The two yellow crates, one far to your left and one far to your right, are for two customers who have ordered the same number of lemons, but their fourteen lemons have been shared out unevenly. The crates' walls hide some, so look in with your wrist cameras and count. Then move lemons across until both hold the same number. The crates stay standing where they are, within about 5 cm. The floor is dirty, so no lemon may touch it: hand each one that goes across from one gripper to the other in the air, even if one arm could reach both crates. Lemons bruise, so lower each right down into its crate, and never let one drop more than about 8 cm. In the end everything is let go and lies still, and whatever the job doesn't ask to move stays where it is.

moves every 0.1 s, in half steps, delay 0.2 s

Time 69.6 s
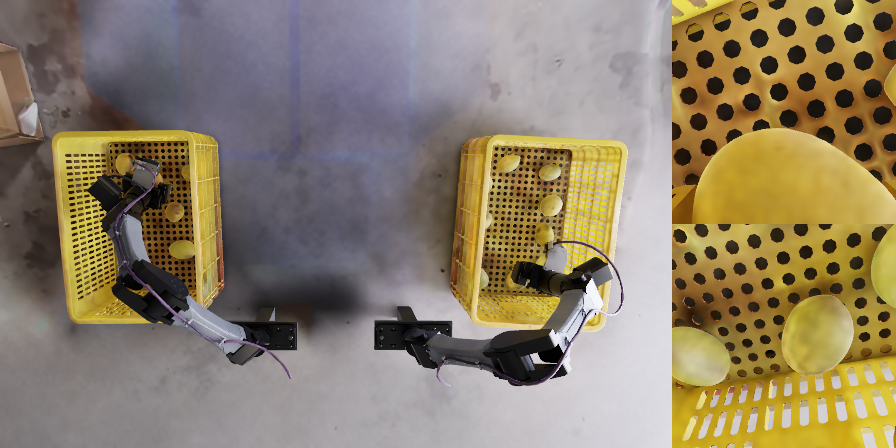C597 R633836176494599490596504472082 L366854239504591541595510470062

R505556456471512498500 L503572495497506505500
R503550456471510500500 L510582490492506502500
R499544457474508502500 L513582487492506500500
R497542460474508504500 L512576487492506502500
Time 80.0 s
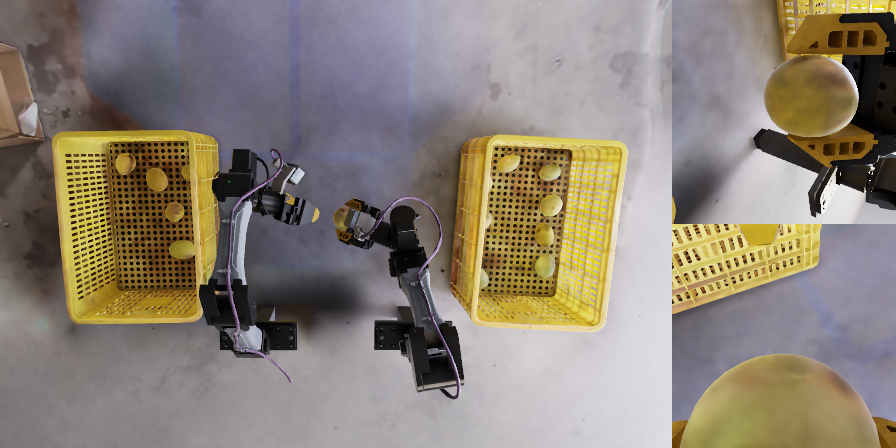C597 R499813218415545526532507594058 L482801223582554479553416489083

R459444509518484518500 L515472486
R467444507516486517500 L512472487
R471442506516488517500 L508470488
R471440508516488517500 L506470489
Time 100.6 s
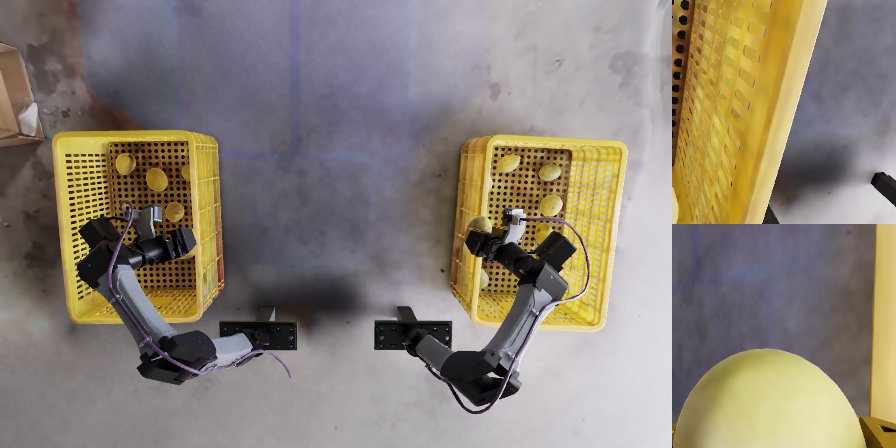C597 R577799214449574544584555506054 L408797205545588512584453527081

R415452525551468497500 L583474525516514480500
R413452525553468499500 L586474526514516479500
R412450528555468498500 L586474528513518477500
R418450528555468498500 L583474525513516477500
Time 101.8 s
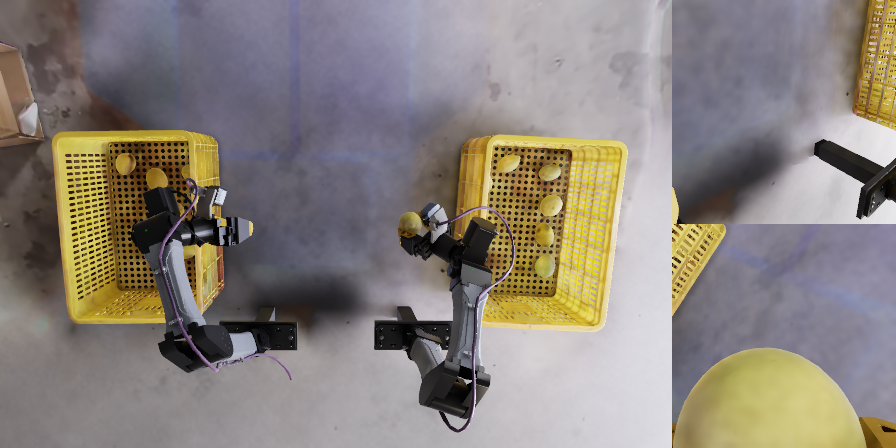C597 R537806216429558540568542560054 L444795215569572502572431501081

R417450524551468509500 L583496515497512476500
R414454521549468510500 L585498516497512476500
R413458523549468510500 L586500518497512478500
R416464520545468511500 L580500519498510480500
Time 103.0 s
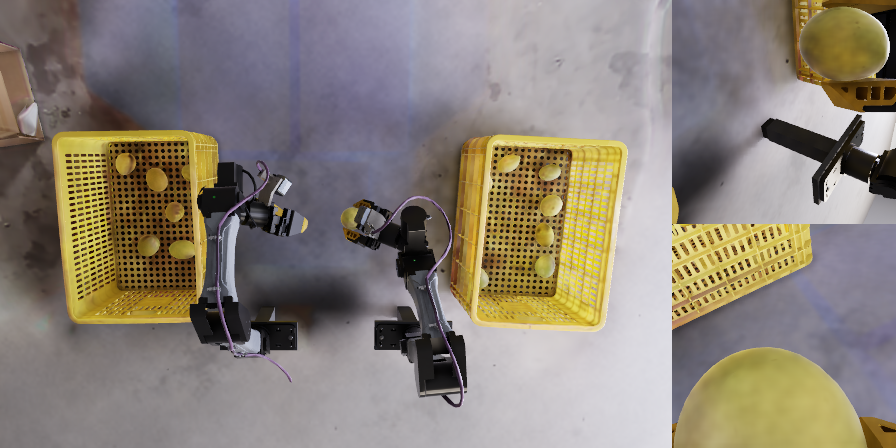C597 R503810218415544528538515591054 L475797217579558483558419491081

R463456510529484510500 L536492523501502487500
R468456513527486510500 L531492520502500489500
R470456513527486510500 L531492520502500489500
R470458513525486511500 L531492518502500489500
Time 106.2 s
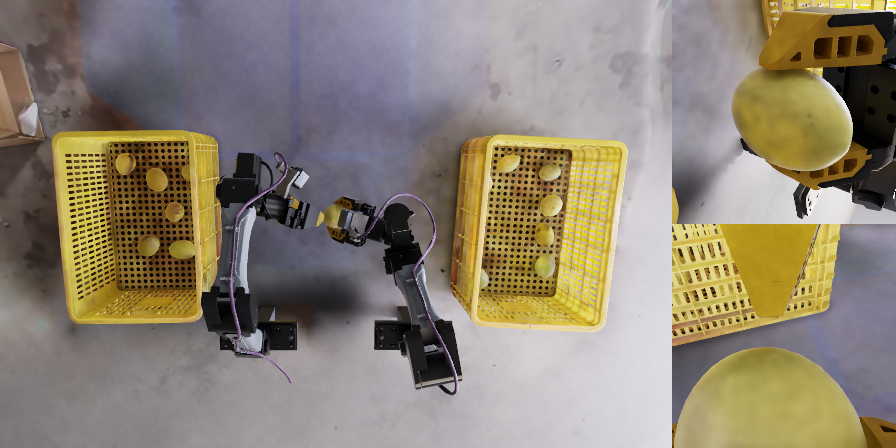C597 R493806219409535523525501597054 L485797221583552480551415489081

L545524500
L564538494
L570548485
L558540485
L546526494503494497500
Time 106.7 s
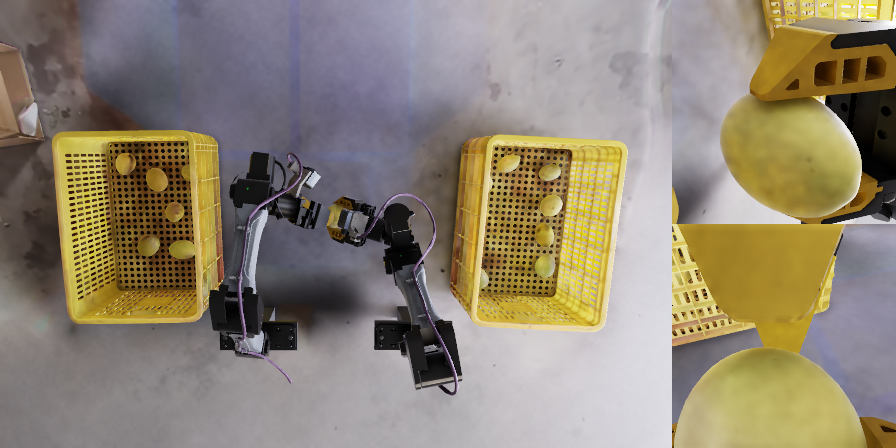C597 R493806219409535523525501597054 L495804219581554477553416489081

L527506502505494495500
L513494505507494494500
L505484505507496494494
L502484498505496495494
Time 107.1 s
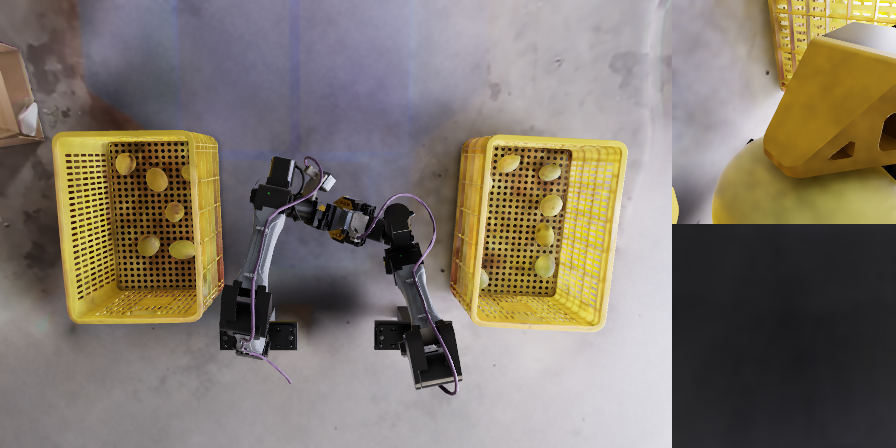C597 R493806220409535523525501597054 L499808219581554478553416489081

L499484496503498497489
L497486497503498497489
L495488497504498499489
L493492497504500501489
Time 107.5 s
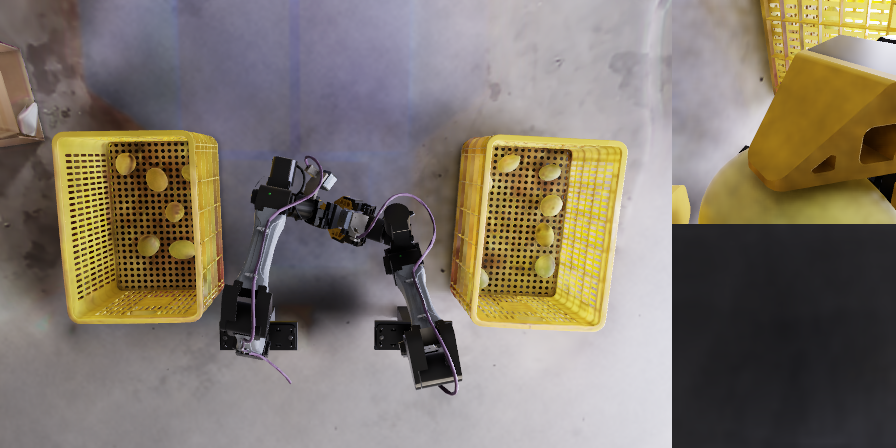C597 R493806220410536523525501597054 L500807219583552479551414490066

L495492497504500501489
L498492498504502501489
L498494498502502502494
L498496498502502502494
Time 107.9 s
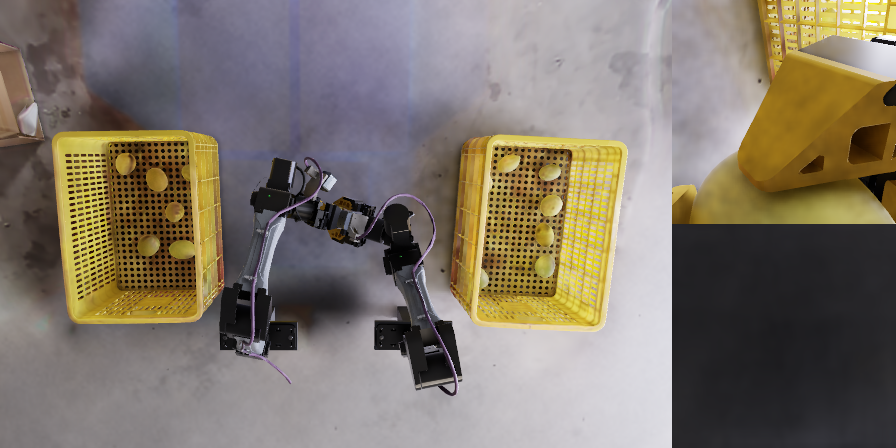C597 R493806219409536523525501597054 L500806219583552479551415490064

R502502502498502500522 L498496498502502500494
R504502501498502500522 L498496498502502500504
R518496496498500500514 L474480504
R531490491 L451466511
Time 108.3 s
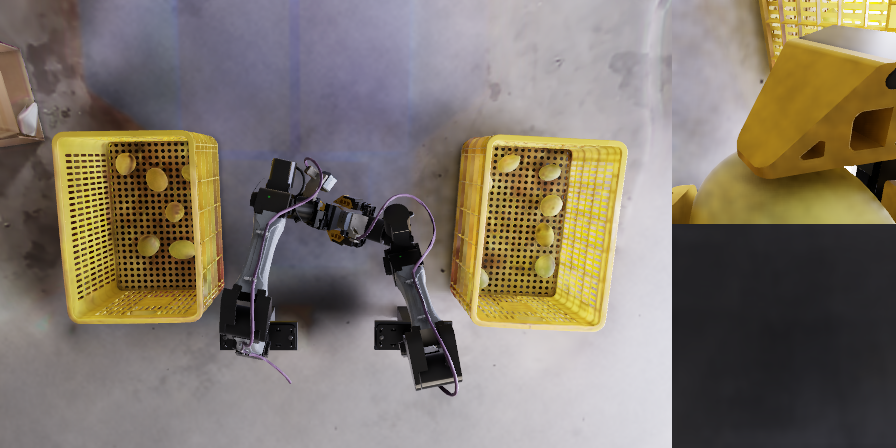C597 R493806219409536523525501597075 L500806219582553480551415487064

R531492491 L452464515
R534496486 L441468513499492504500
R531504481493498497500 L434480500496488511500
R534504478493498497500 L422480499495486515500
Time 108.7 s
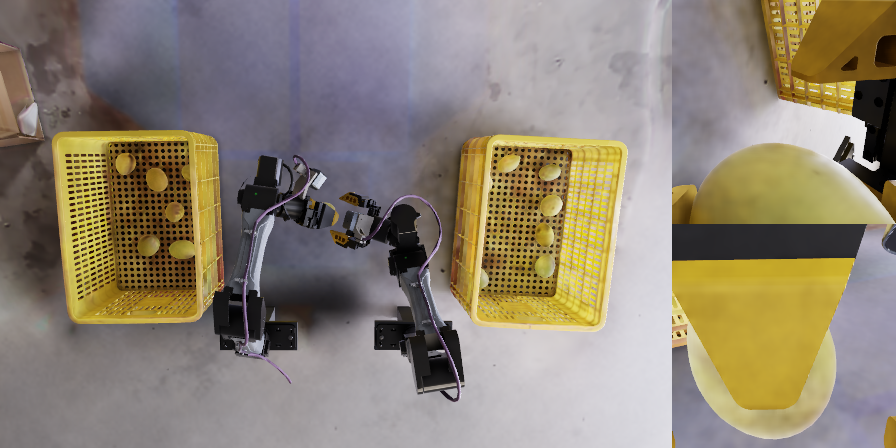C597 R497802220409534524526499597075 L491802221582554483553416487064

R536502478493498497500 L412478499497482515500
R536502476493498497500 L409484497497482515500
R534504476491498498500 L411490495495482515500
R534502476491496498500 L414496490495484515500
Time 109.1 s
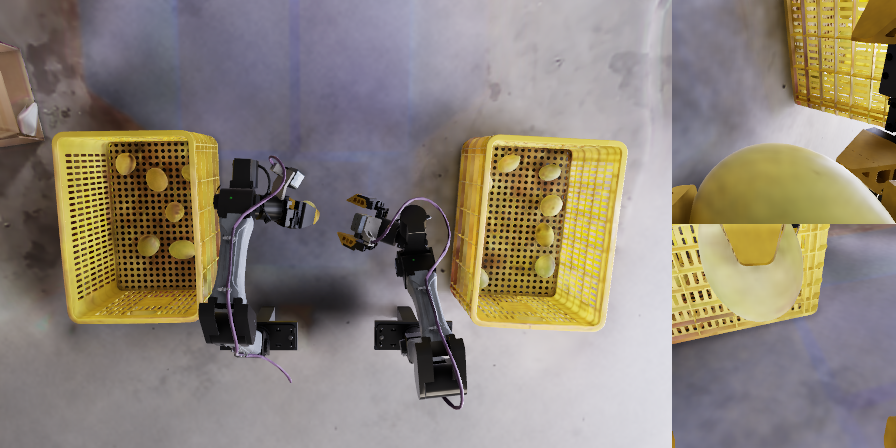C597 R503800219409534525526498596075 L476798223579561492560421490064

R534502476491496498500 L413498488493484516500
R534498476492496500500 L413500488493484516500
R523496483494496499500 L412500489493484516500
R512496487496496501500 L412500489495484513500
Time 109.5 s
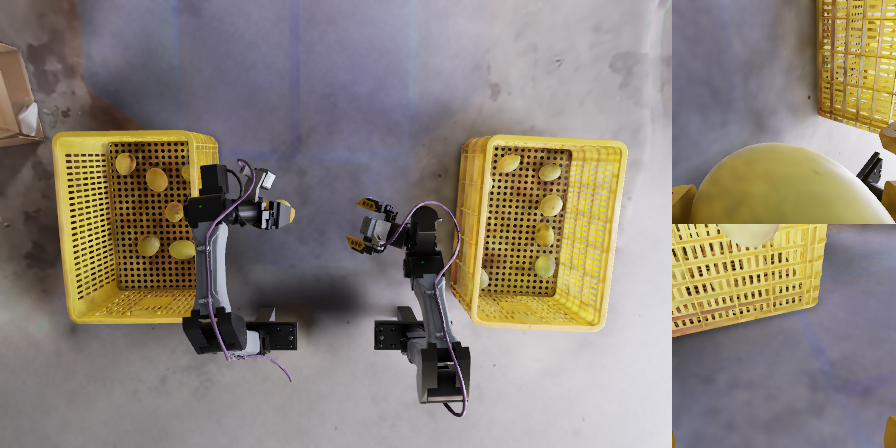C597 R508800216410535525526500596075 L462797223574567500567426495064

R505496493 L412498491497482515500
R503494497 L412494493499482515500
R503496497 L412494493499484515500
R504496499 L413494495499484515500
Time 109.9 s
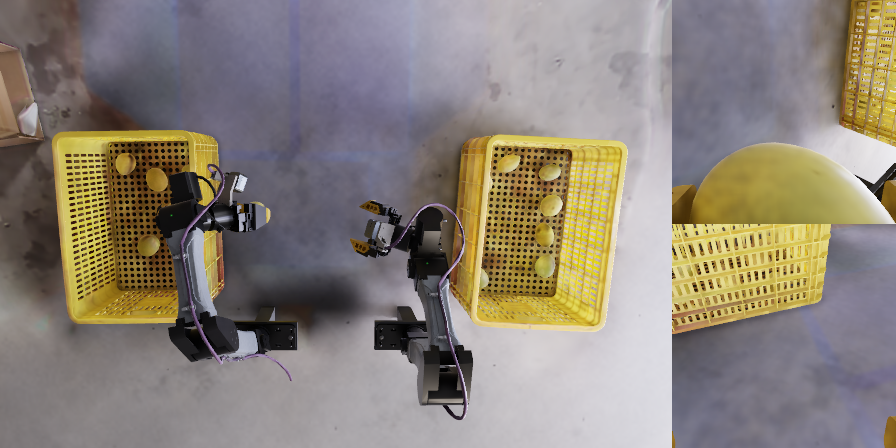C597 R508800215409535524525500597075 L449797222569572507572431502064

R502494502 L409494497499484515500
R500494502 L407494498499484515500
L407494498497484515500
L409500497495484515500
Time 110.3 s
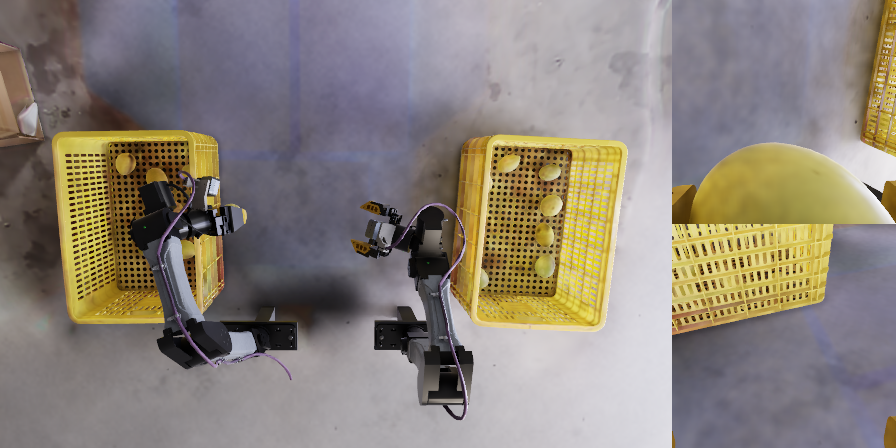C597 R509800215409535523525501597075 L434796221562577514577437507064

L409504497493486514500
L409512497490486512500
L407520498490486508500
L407532498485486507500
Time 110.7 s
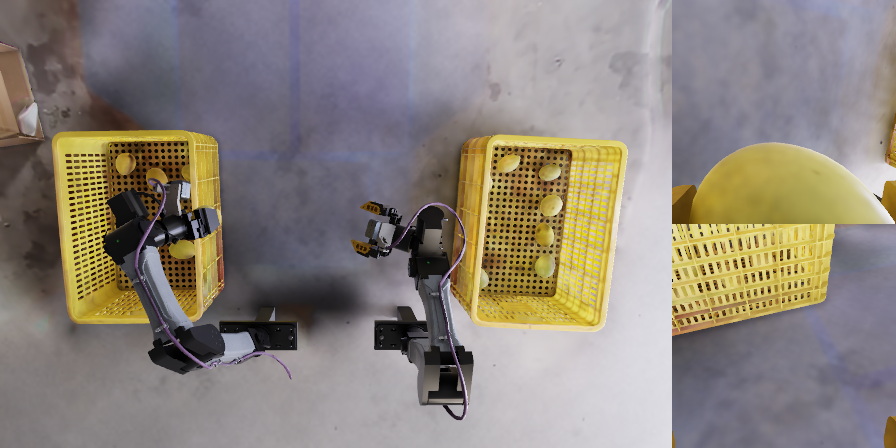C597 R509800215409535523525502597075 L419793220552582522582444512064

L407538496485486505500
L409540495485488505500
L409542495485488505500
L409544495485488505500
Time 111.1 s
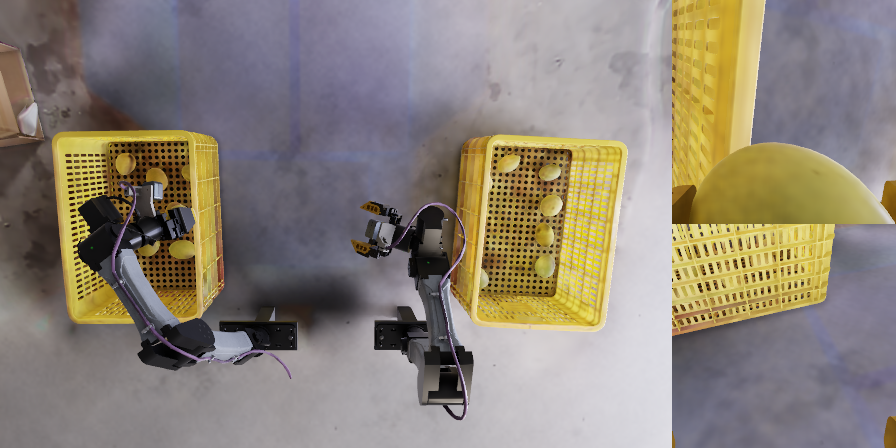C597 R509800215409535523525502597075 L402794220544586525585451520064

L410552493485488505500
L412558491485488505500
L413562488487488505500
L414568490488488509500
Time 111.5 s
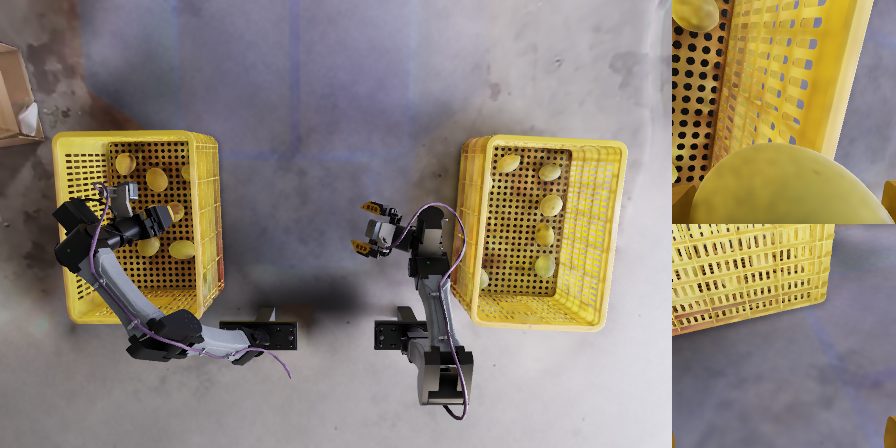C597 R509800215409535523525502597075 L390796220538589525586456525064

L414572490490488510500
L411576495492488512500
L406584502497486515500
L403590505500486518500
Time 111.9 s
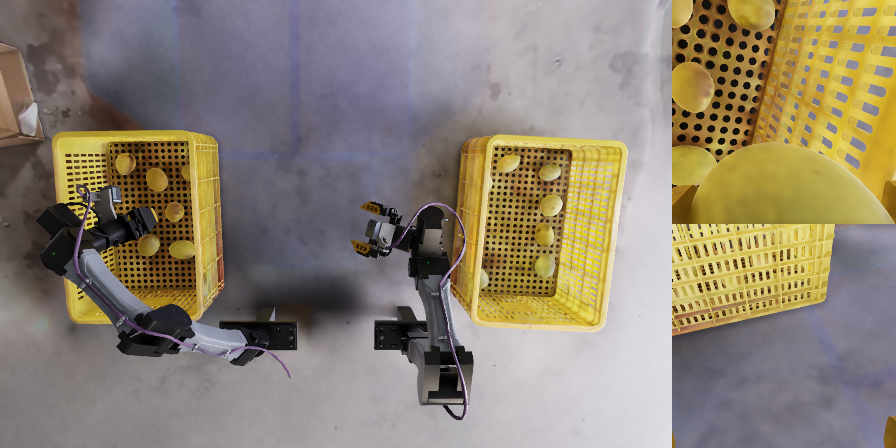C597 R509800215409535523525502597075 L378802217533591524586460531064

L405592504502484520500
L411602503501484522500
L416614502501482522500
L418620502501480522500
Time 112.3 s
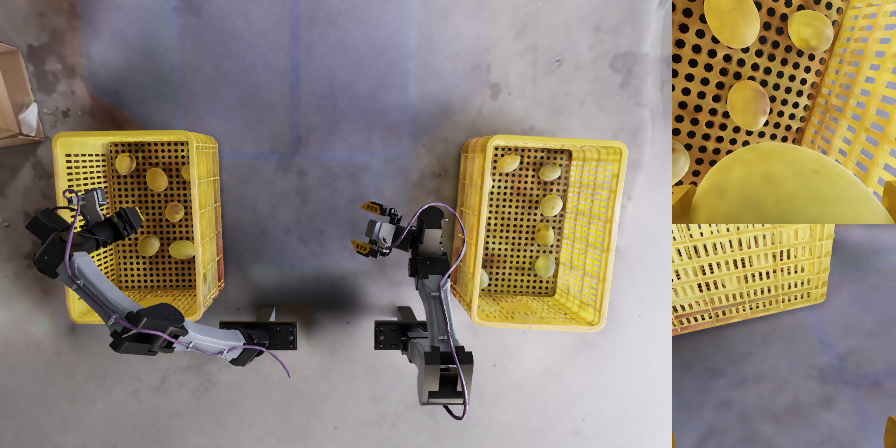C597 R509800215409535523525502597075 L366809216522593528588468536064

L421624505501476524500
L426626506502474526500
L429630505502472528500
L440630507504470528500
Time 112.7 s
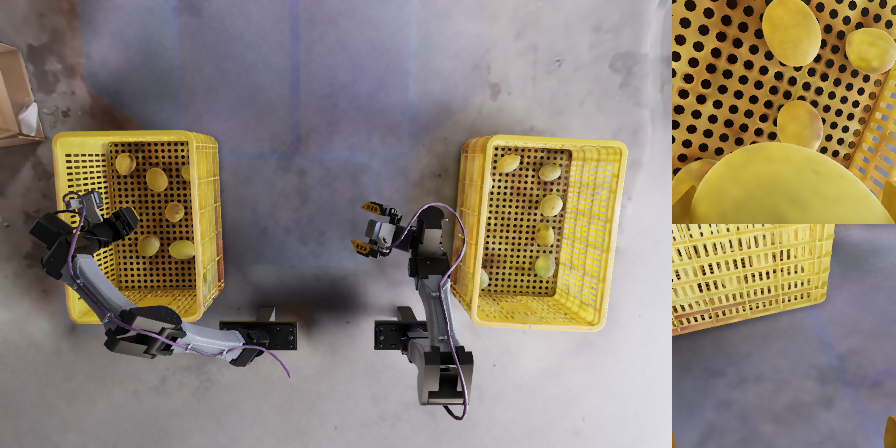C597 R509800215409535523525502597075 L359824214510595530588478541064

L444628508505466532500
L449624509507464533500
L452620513507464533500
L452616515510464535500
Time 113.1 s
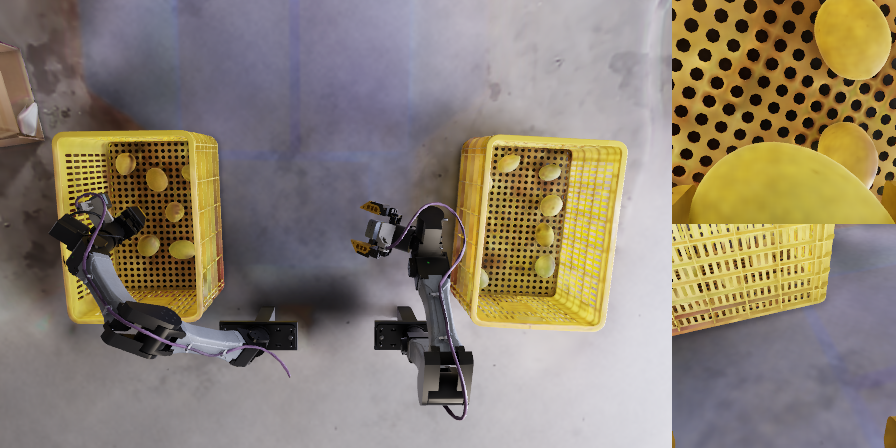C597 R509800215409535523525502597075 L357839211499596529586486550064

L457612518510466535500
L467592519508472527500
L469580519507478521500
L467568519508482517500
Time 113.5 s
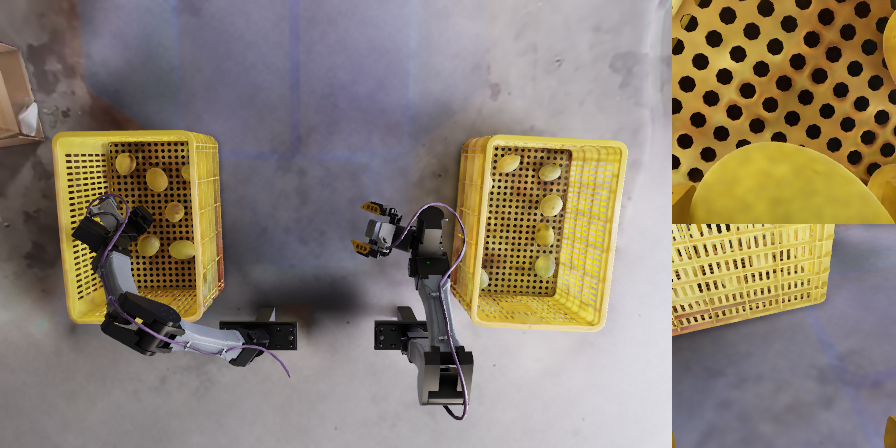C597 R509800215409535523525502597075 L355852210485594530580494559064

L472568514505486513500
L484570510504488507500
L489566506501488506500
L489558506501488506500
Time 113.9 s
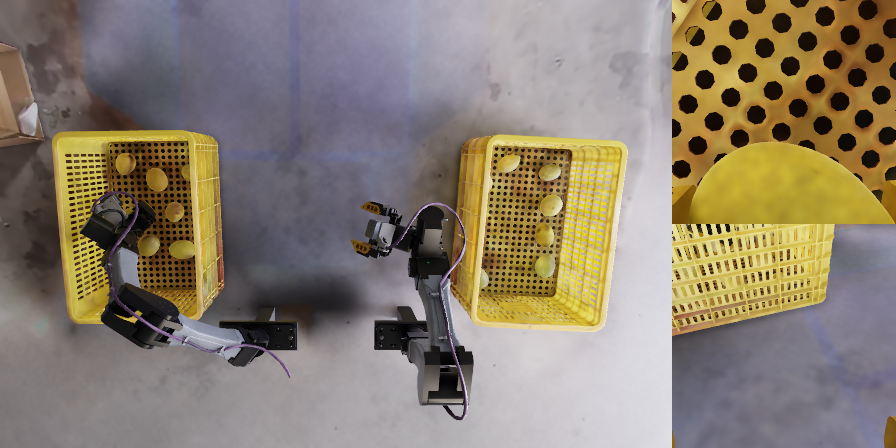C597 R509800215409535523525501597075 L352858212479593531579497562064

L488554509504490507500
L490554508504490507500
L492554508503490505500
L493556506501490506500
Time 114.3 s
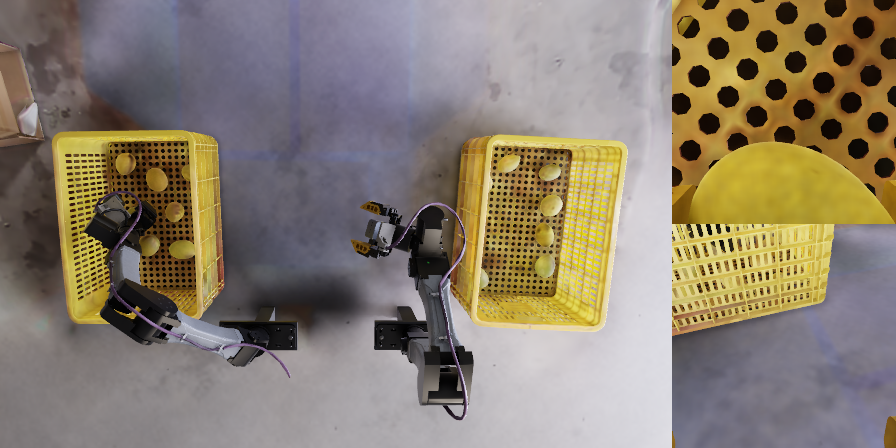C597 R509800215409535523525501597075 L352861212478592531578497562064

L495550505501490504500
L493544506501490504500
L493538506501490504500
L493536508501490506500
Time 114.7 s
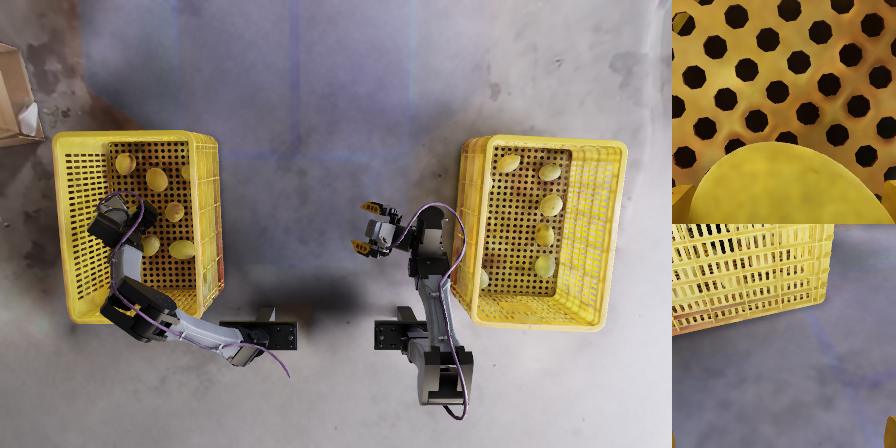C597 R509800215409535523525501597075 L352863212478593531578497562064

L493536508501490506500
L493536508501492506500
L495532505501492504500
L493518504503494503500
L487502507503496503500
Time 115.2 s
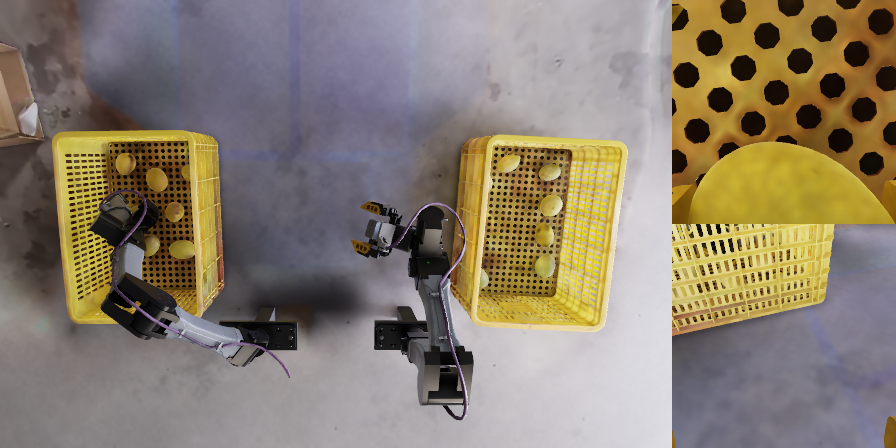C597 R509800215409535523525501597075 L353868212477593530577498564064

L487492507
L491494506
L495496503
L497498503
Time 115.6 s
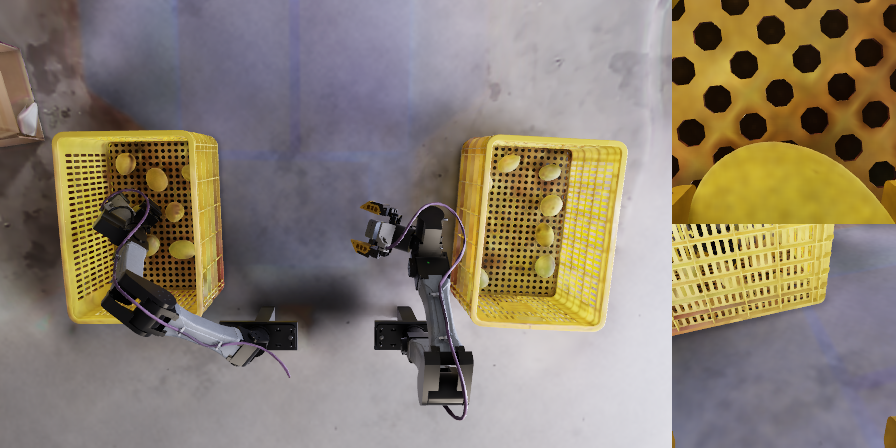C597 R509800215409535523525501597075 L351868213475592530575499566064

L498498500
hold
hold
L503502497
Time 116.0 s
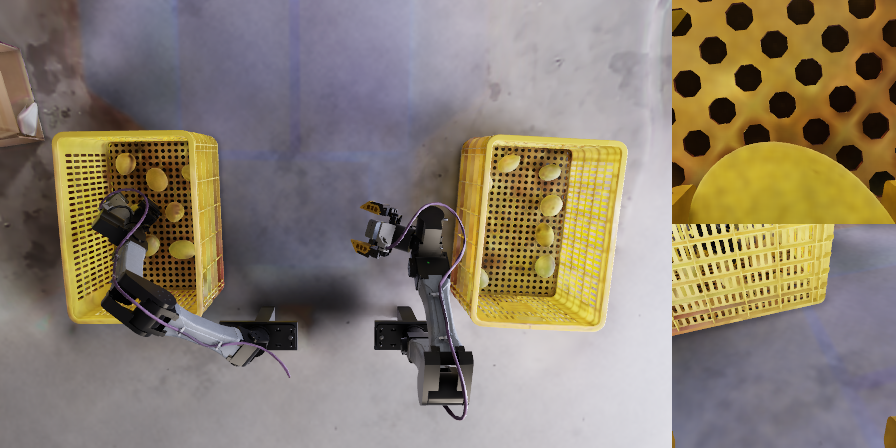C597 R509800215409535523525501597075 L351868213474592531575499566064

L503502497
L502502498
L502502498
L503502497
L505504497
L505504495
L505504495
L505504495
L503504497
L503502497
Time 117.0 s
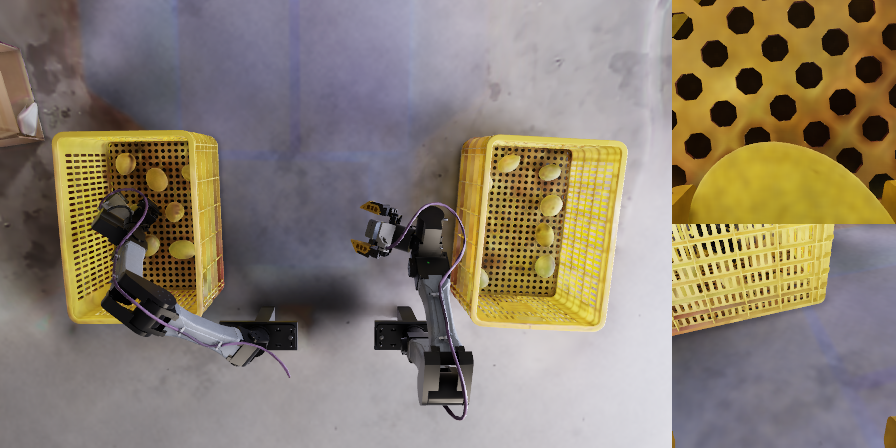C597 R509800215409535523525501597075 L351868213475592531575499566064

hold
hold
hold
L500500500500500502521
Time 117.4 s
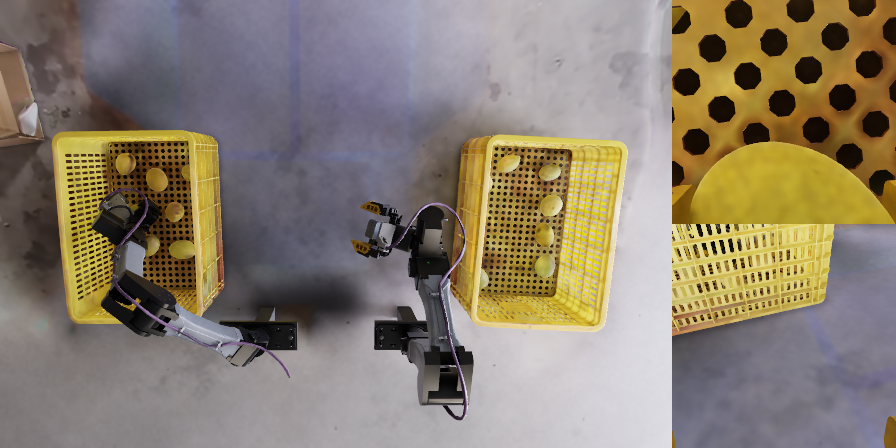C597 R509800215409535523525501597075 L351868213475592530575499566064

L500500500500500502521
L500500500500500500513
hold
hold
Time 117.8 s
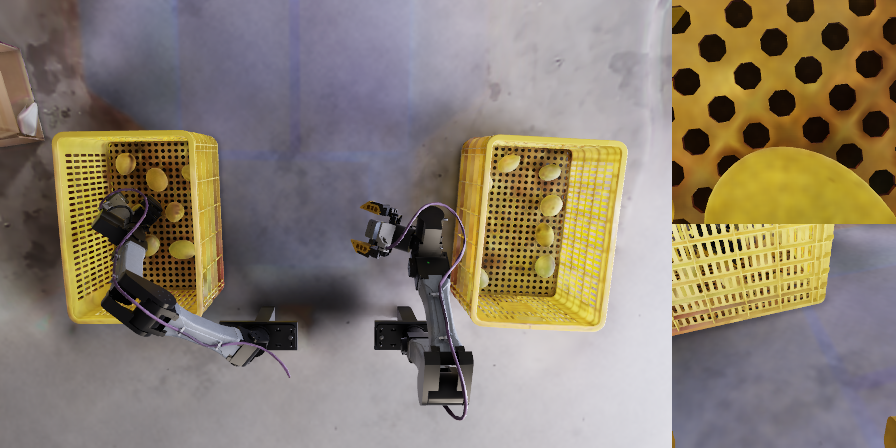C597 R509800215409535523525501597075 L351868213475592530575499566084

hold
L505476495
L508450492
L519404486500506500500
L521352485502512500500
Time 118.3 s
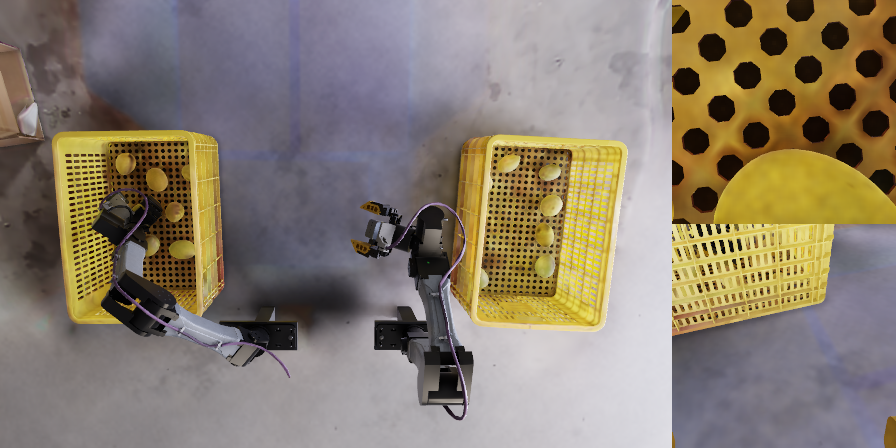C597 R509800215409535523525501597075 L352868212476593529575498566084

L521316491504520501500
L514356499504516501500
L534376486501520494500
L558390473497524486500
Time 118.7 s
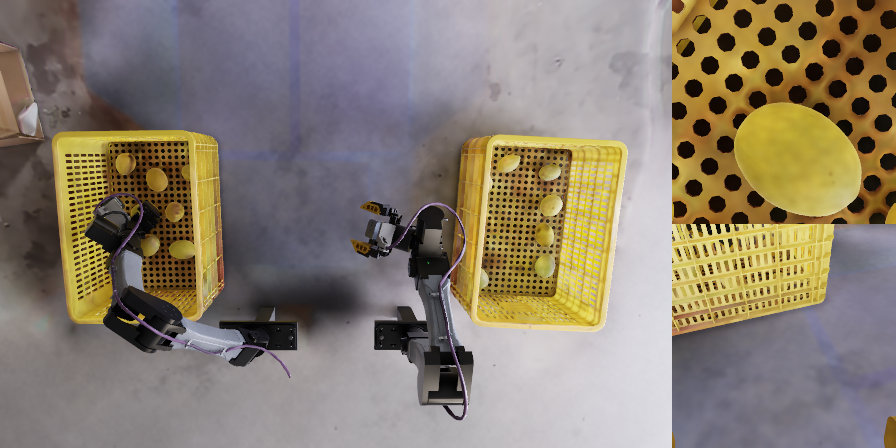C597 R509800215409535523525501597075 L353844212474591533580501561084

L571368468497528484500
L568340473502530489500
L568332475502532491500
L572338472502532489500
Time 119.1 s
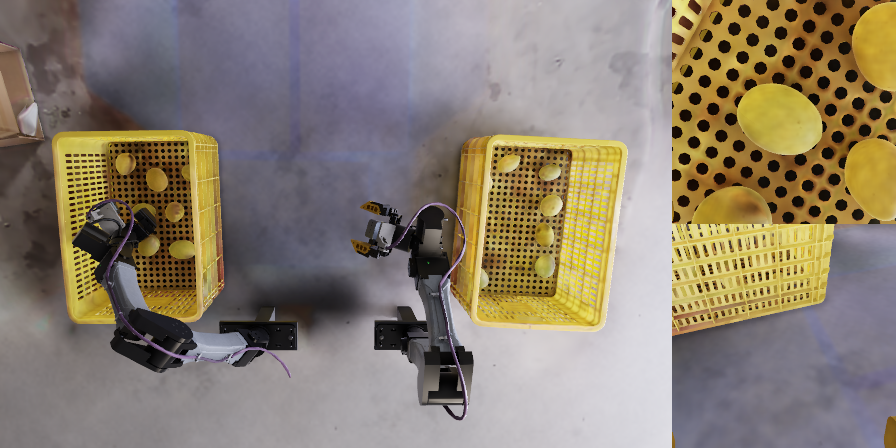C597 R509800215409535523525501597075 L361827208482593533586498551084

L572340472502532489500
L572336474505532493508
L576332471507534492508
L579332470507534494500
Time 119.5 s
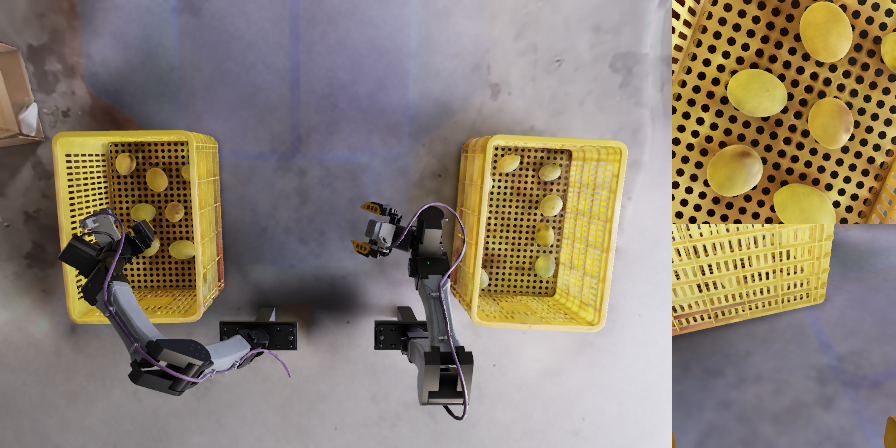C597 R509800215409535523525501597075 L367807206488593535592497539088

L583332469509532494500
L589336466509532494500
L593338465509532496500
L594340463509532496500
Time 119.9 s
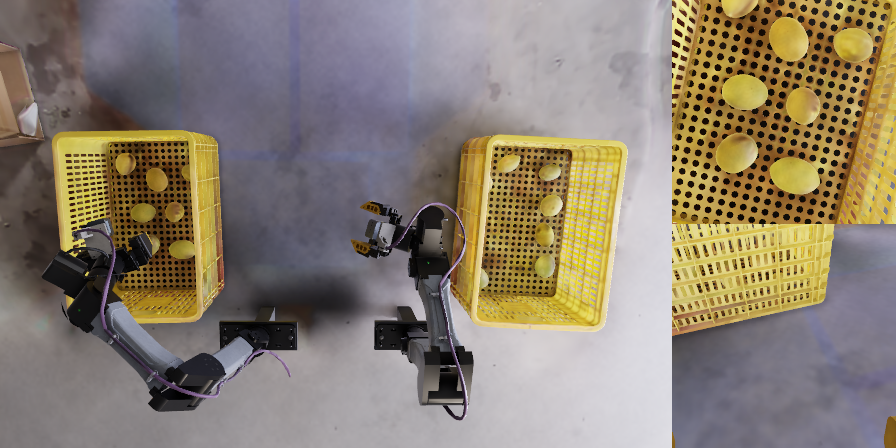C597 R509800215409535523525501597075 L374783204492591540597498525092

L579388468507524494500
L583388467509524494500
L568428473505518493500
L553444480507514492500
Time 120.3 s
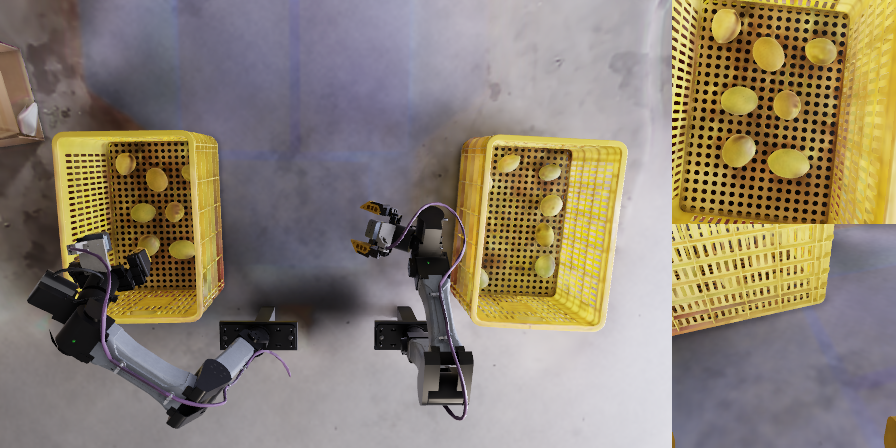C597 R509800215409535523525501597075 L382763201495590544599499513092

L542468487505508493500
L536476488505506493500
L529474492505504497500
L525474494508504498500
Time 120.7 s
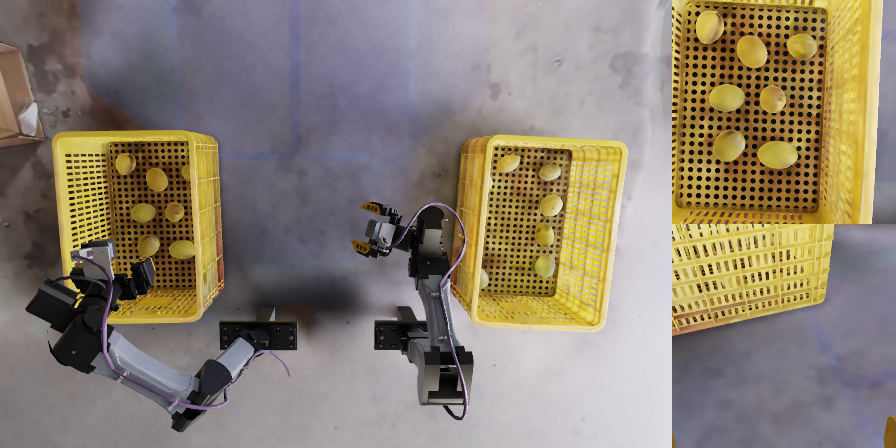C597 R509800215409535523525501597075 L385761199498590543600497510092

L520474496508502500500
L516476497506502501500
L508486498
L502496500
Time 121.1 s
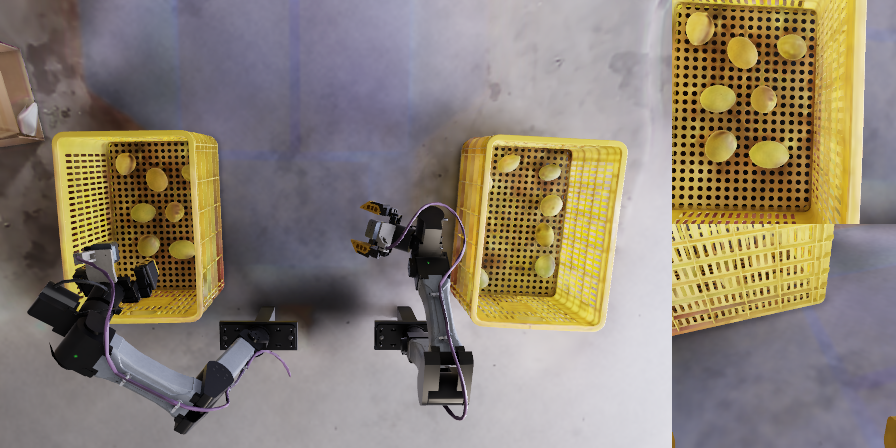C597 R509800215409535523525501597075 L388758199500589546600496508092

L498504500
L498504500
L498504500
L498504500
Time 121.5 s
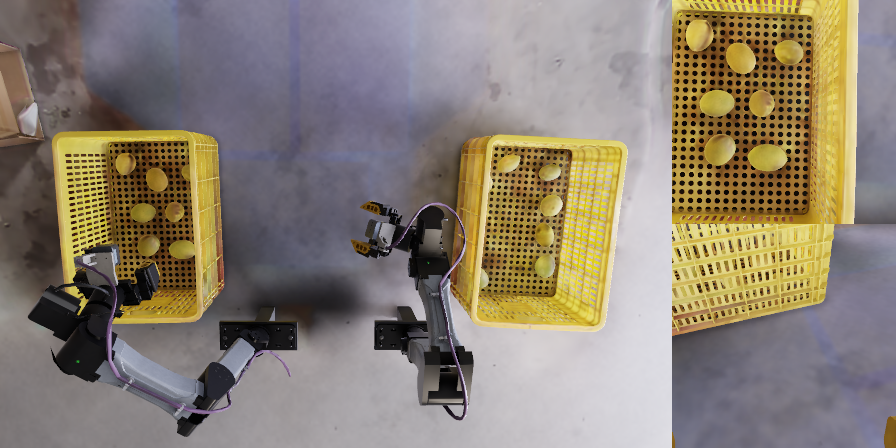C597 R509800215409535523525501597075 L388757199500588547600496507092

L498504500
L498504500
L498504500
L498504500
